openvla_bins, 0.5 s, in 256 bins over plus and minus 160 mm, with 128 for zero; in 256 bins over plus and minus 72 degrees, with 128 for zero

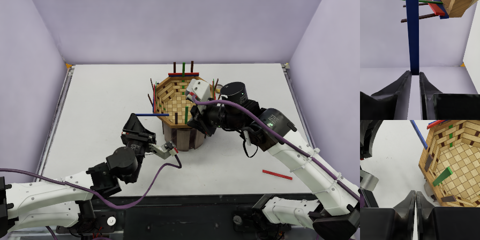R 30 6 719, -78 -8 62, 44 -77 45, 0. L -142 -4 769, 20 -81 54, -3 55 83, 10. Camera 927, 1 -55 -84

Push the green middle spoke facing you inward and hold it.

126 127 134 127 129 129 0 127 128 128 128 128 128 0
